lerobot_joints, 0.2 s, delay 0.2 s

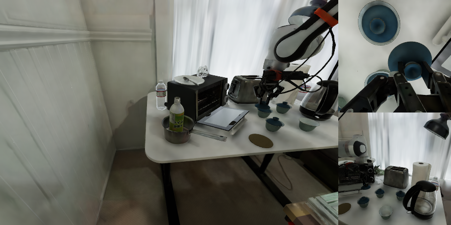R joints 5 9 4 -135 -7 142 39, 497 75 132, -3 -6 -100, 39 92 -7, 27. Camera -75 690 433, 86 -16 -48, -17 -98 1
{"j1.pos": 5.2, "j2.pos": 8.7, "j3.pos": 3.9, "j4.pos": -134.6, "j5.pos": -6.7, "j6.pos": 142.2, "j7.pos": 38.5, "grip.pos": 33}

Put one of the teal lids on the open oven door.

{"j1.pos": 12.5, "j2.pos": 23.4, "j3.pos": 4.9, "j4.pos": -115.2, "j5.pos": -10.7, "j6.pos": 131.8, "j7.pos": 49.8, "grip.pos": 0}
